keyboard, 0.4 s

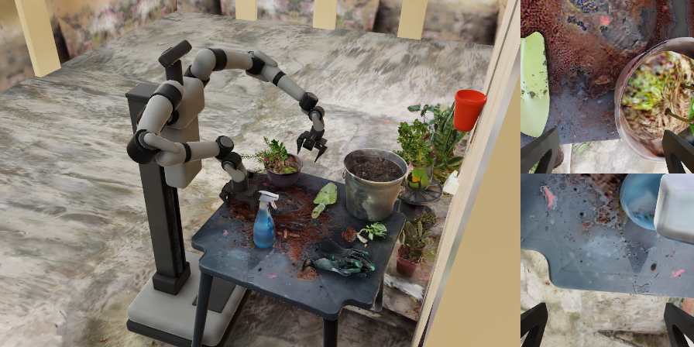R -69 1090 1376, 0 100 1, 94 0 -35, 89. L 200 1118 1767, -30 95 -7, -89 -25 39, 79. Camera 1299, 0 56 83, 100 0 0

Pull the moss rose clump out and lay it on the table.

L> a18 f31 w24 k4 q1 j8
